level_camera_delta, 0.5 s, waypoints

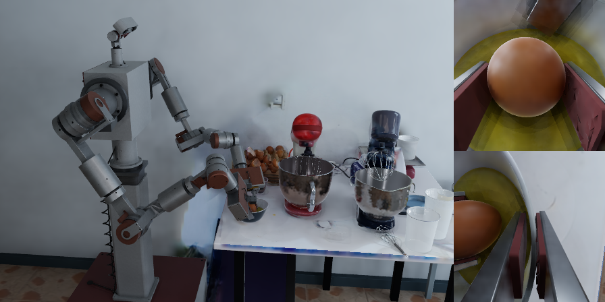R 86 790 1477, 42 84 34, 1 37 -93, 5. L 88 790 1541, 19 67 -72, -97 0 -25, 42. Camera 886, 0 34 94, 100 0 0

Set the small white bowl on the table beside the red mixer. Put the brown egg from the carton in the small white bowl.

R500500500500500500495 L501507496500500500511
